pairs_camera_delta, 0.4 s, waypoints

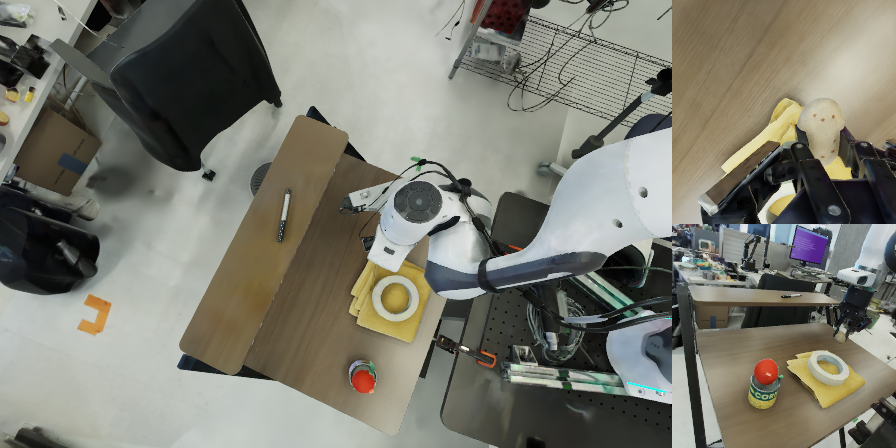R 128 48 869, 1 23 97, 96 -29 6, 30. Camera 949, 0 -22 -97

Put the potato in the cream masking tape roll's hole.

position x=+18 y=+98 z=-31 rotation rx=+0.2 ry=-3.1 rz=-11.3 grip=-30
